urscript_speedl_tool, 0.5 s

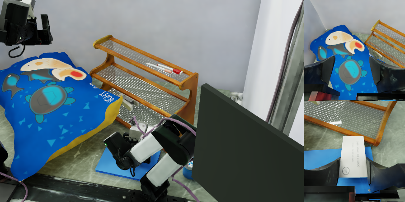R -37 978 947, 32 35 88, 94 -4 -33, 59. L -410 574 1117, 10 30 95, 99 -5 -9, 87. Camera 1030, 0 61 79, 100 0 0

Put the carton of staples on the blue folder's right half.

speedl(in_tool([-0.018, -0.013, -0.054, 0.21, 0.20, 0.06]), a=5) # right
rq_move(117) # right
speedl(in_tool([0.000, 0.000, 0.000, 0.00, 0.00, 0.00]), a=5) # left
rq_move(0) # left
